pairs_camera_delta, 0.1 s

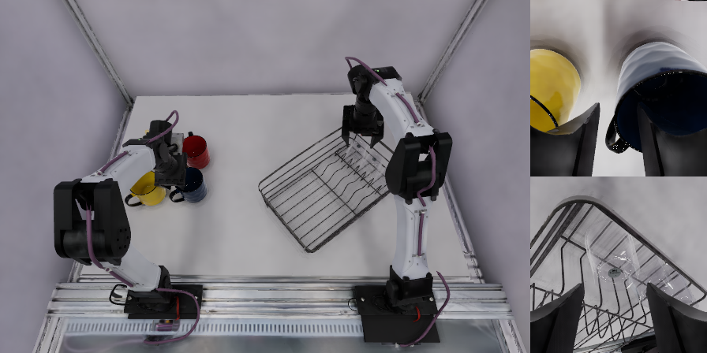R 293 -105 913, 18 37 91, 97 8 -23, 64. L -274 26 911, -1 21 98, 100 1 1, 36. Camera 858, -3 -50 -86

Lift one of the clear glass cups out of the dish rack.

R: position x=+2 y=+8 z=+22 rotation rx=+0.9 ry=-0.1 rz=+0.6 grip=-1 | L: position x=-1 y=-21 z=-18 rotation rx=+1.9 ry=+0.0 rz=+0.0 grip=-1
